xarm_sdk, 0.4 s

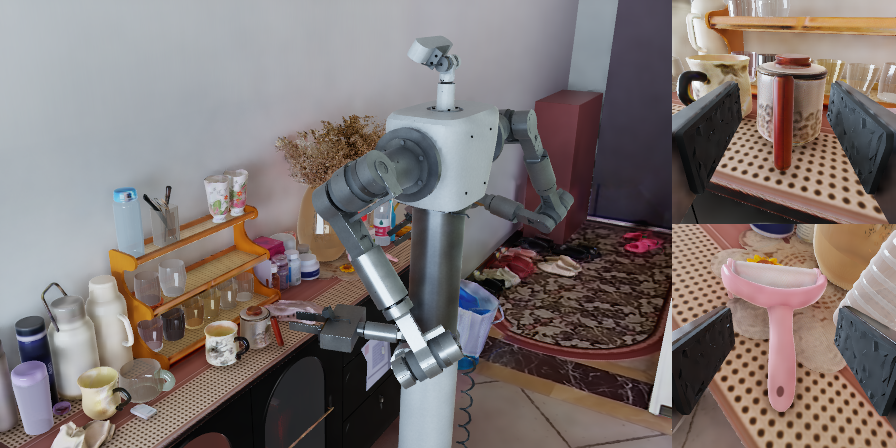R 380 -424 104, 60 57 -56, 77 -61 20, 58. L 282 252 95, 94 34 -1, 34 -94 4, 48. Camera -710 1446 944, 55 -76 -34, -81 -59 0
right.set_servo_cartesian([380.4, -424.3, 104.1, 160.2, -53.5, 67.9])
right.set_gripper_position(521)
left.set_servo_cartesian([281.8, 252.2, 95.4, 100.6, -87.6, 99.4])
left.set_gripper_position(435)

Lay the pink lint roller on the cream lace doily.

finish()
